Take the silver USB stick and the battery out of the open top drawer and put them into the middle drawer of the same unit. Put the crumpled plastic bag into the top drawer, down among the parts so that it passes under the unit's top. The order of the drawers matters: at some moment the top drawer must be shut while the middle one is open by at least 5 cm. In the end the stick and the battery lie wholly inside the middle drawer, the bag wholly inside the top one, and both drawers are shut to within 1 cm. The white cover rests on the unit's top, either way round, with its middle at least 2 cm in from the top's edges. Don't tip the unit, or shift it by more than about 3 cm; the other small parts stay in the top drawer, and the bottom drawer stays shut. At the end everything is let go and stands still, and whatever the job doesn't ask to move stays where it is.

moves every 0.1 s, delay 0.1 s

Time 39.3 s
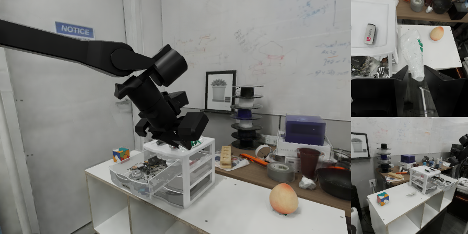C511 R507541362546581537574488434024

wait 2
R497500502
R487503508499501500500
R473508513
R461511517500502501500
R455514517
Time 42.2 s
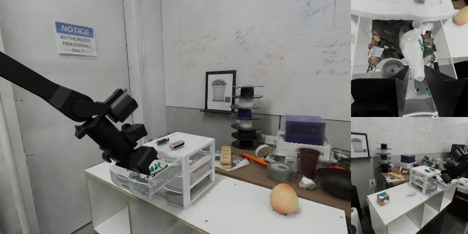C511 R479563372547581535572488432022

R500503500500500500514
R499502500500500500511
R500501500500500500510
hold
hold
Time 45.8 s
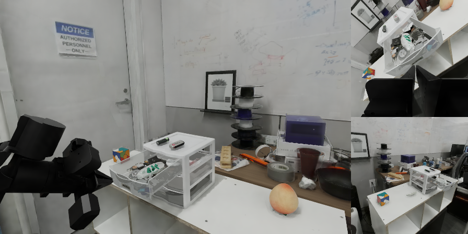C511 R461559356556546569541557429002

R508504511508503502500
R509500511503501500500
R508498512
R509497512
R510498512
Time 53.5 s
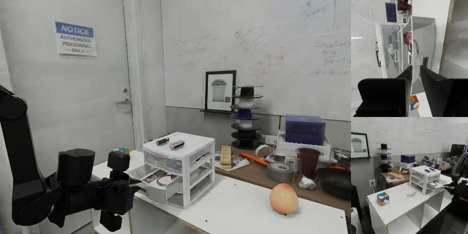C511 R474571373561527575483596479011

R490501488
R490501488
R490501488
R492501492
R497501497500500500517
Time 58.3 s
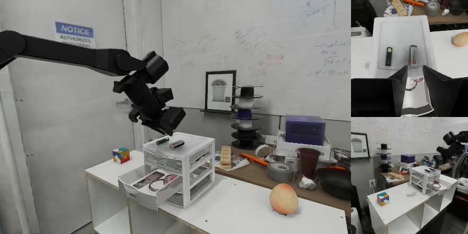C511 R495540390540581543573500432027

hold
hold
hold
R502505503
R505509505
R506513506
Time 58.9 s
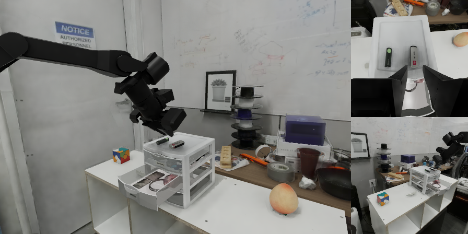C511 R496541390540581542573500432027

R506513506500499500500
R506512506
R505511506
R505511507
R506512507
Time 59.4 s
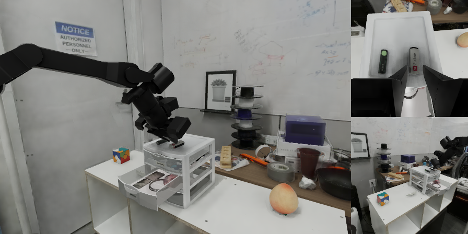C511 R499547393540581543573500432027

R504508505
R503506503
R503506503
R502504502500500500482
R501502500500500500482
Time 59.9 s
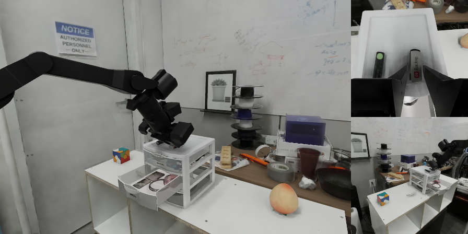C511 R501551395540581543574500432022

R500500500500500500492
R499500501500500500494
R500499500500500500495
R500500500500500500495
R495493494
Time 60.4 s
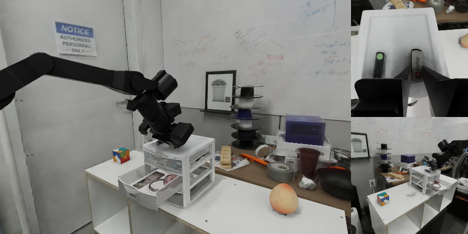C511 R501552395540581543574500432015

R490487487
R483479480
R478477474
R475477471
R475477471
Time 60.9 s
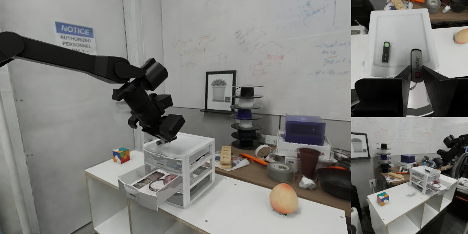C511 R493543386540581543573500432015

R475476471501499500490
R474478471
R485486483
R495496495
hold
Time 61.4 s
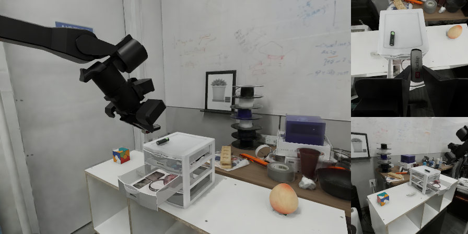C511 R484533375540581544574500432015

hold
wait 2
R501508500
R503527503499499501490
R504549503498500501490
R502566501497500502490
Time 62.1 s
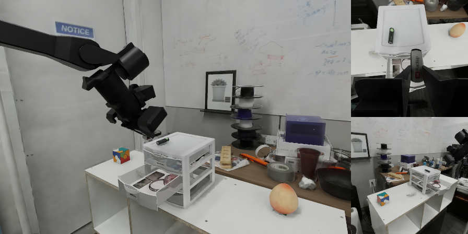C511 R484540375539581543574500433015

R498569498497500502490
R495558496
R495538496499500501490
R498515498
R499502500
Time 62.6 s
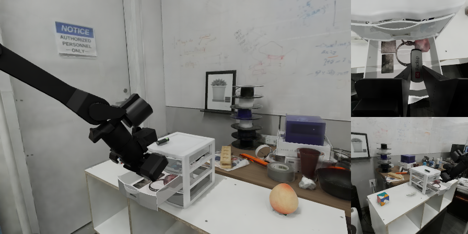C511 R482567374536584540574500433015

hold
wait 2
R501505500
R502511501
R501516502
R500516501
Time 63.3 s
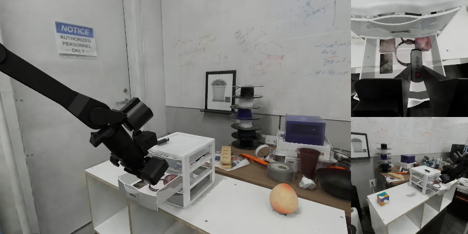C511 R483570374537584541574500433015

R500509500
R500508501
R501510501
R501511501
R500508500
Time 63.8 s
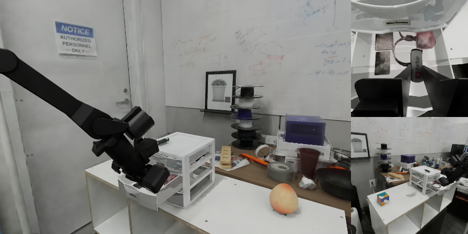C511 R483575375537584541574500433015

R500506500
R500503500500500500514
R499502499500500500513
R499500500500500500511
hold
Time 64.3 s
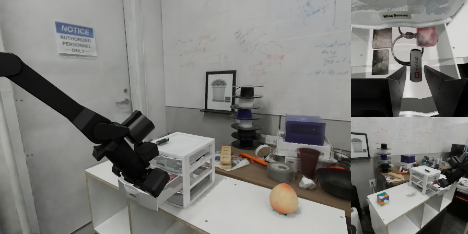C511 R483577375537584541574500433028

hold
hold
hold
R499495499
R499488497
R497481497
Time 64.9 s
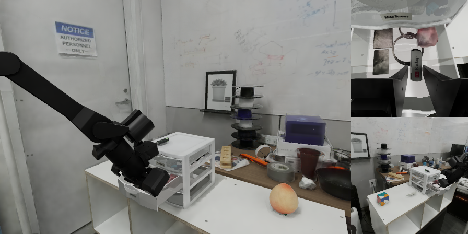C511 R483574374537584540574500433025

R497477496
R498485498
R499495499
hold
hold
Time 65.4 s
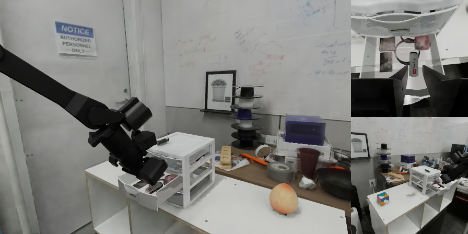C511 R482568373537584540574500433025

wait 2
R495490508500500500496
R490479516
R488467527
R490461531
R501461536501501499500
R510464540502501498500
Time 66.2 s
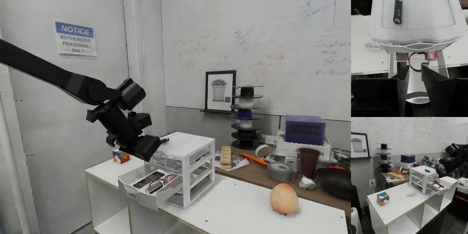C511 R478555385537583541575499433021

R517468540503501498500
R517467541503501498500
R511481524
R503494507
hold
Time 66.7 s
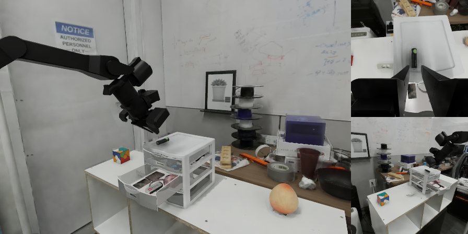C511 R484542401540581543573500432021

hold
hold
hold
R503505503
R504510507
R506512508
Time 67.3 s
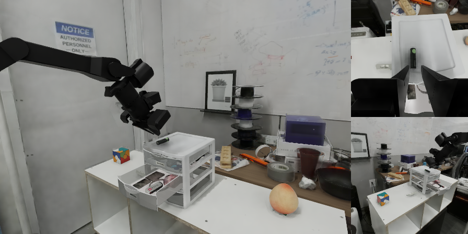C511 R485543402540581543573500432021

R505512507
R504508505
R504507505
R505510506
R505511506
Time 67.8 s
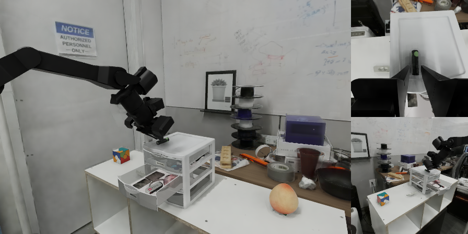C511 R488549405540581543573500432021

R505508504
R503505504
R502502502500500499488
R500501501500500500488
hold
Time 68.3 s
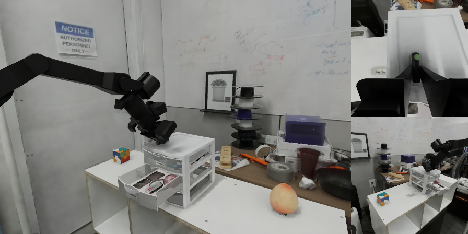C511 R489552406540581543573499432013

hold
hold
hold
R496492493
R491485486
R485480475
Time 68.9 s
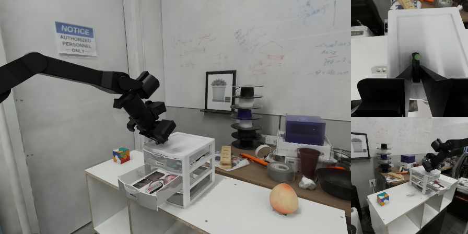C511 R488550405540581542573499432012

R482476468500499499500
R481475464
R481474464
R480474464
R480475464500499500500
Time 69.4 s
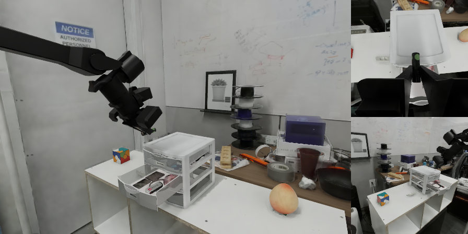C511 R479537389540581543574499432012

R488486479
R496495494
hold
hold
hold
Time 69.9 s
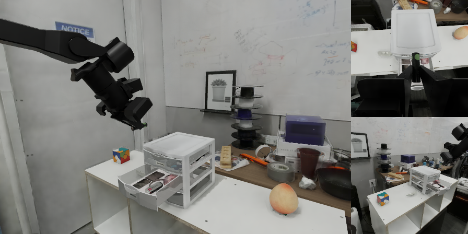C511 R475532381540581543575499433012

hold
R501506501
R503520503
R505542504499500502500
R505558504498500502500
R502566502498500502500
R498567499498500502500
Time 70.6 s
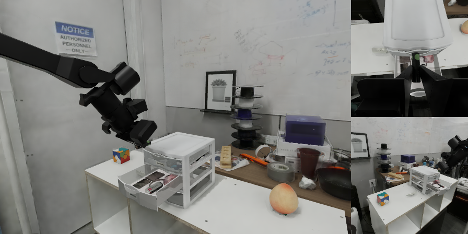C511 R477550383538582542575499433012

R495561496
R493548494499500501500
R494529495
R498511498
hold
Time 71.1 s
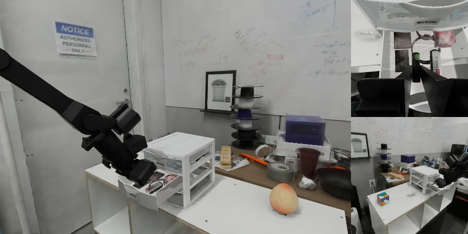C511 R474573381537584541575500433012

hold
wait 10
R501505501
R502510504
R501510502
R501506500
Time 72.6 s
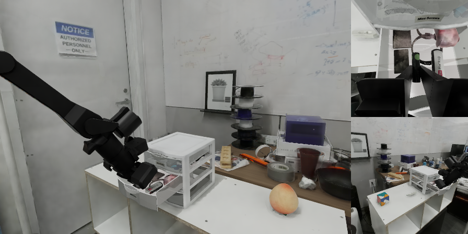C511 R475575381537584541575500434012

R499503500500500500510
R499502500499500500510
R500501500499500500508
hold
hold
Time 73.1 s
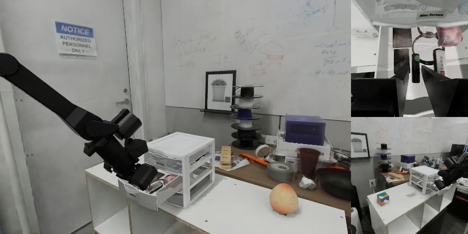C511 R475577381537584540575499434021

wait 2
R496486494501500500500
R493471489
R488462476505499496500
R485461465508498493500
R490477475506498495500
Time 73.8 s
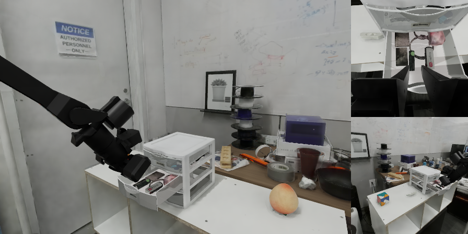C511 R471565374540581544575500433021

R497492492
R498500502
hold
hold
hold
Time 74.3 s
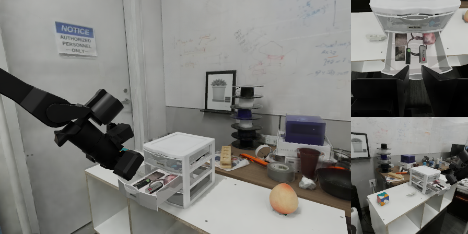C511 R470561370541578548576500435021

hold
R498503495499496494485
R495505491499492488485
R496505492499494490500
R496504493499494489506
R495504491499492487506
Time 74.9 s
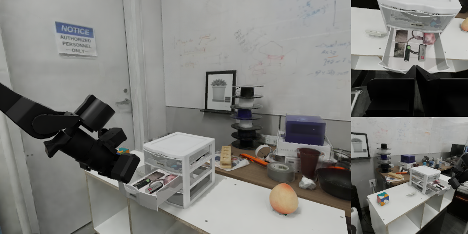C511 R468563368547573551580490441000

R495504492499493490506
R496504492499493490506
R494505491499492487506
R495504493499493490505
R496504494499493489505
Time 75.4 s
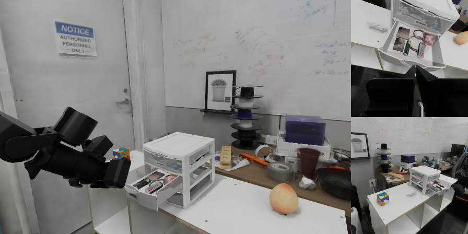C511 R466565364553563556583472452001

R496506494499492486505
R496509494498490483505
R497510495499489484505
R498511497499489484505
R499510500498489484505
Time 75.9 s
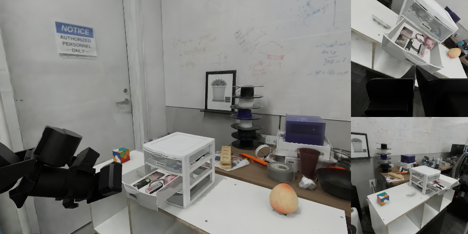C511 R464569361558551564580452466001

R502509505498490485505
R505509508499491486505
R504506506500495492505
R506501507500498497505
R508499510500500500505
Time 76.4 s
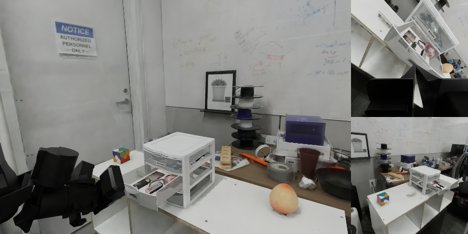C511 R466572363558539571572435477001

R509499511500500500505
R509499511500500500505
R509500511500500500505
R510500511500500500505
R510500511500500500505
